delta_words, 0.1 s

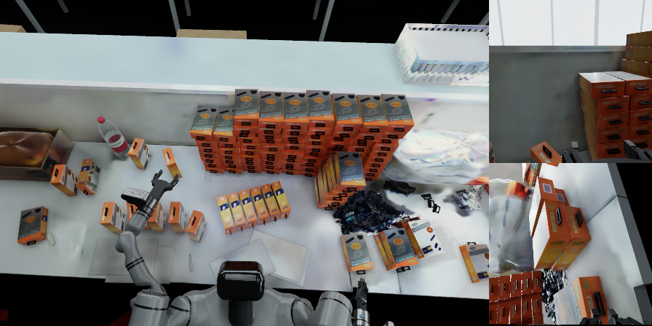R 499 1300 149, 33 43 84, -14 90 -41, 15. L -325 1064 543, 27 26 93, 96 0 -28, 66. Camera 1352, 0 87 49, 100 0 0

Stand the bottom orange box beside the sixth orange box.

R down 3 away 3 cw 1 tipleft 1 open 1
